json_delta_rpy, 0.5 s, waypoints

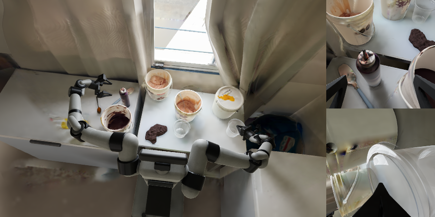R 394 -499 118, 72 47 -51, -44 -26 -86, 0. L 482 391 292, 19 -79 -58, -97 -23 0, 85. Camera -164 -1 1346, 46 3 -89, 11 -99 2

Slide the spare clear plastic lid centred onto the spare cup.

{"right": {"position": {"x": -41.3, "y": -37.9, "z": 67.3}, "rotation": {"roll": -1.3, "pitch": -1.1, "yaw": -0.8}, "grip": 0.67}, "left": {"grip": 0.95}}
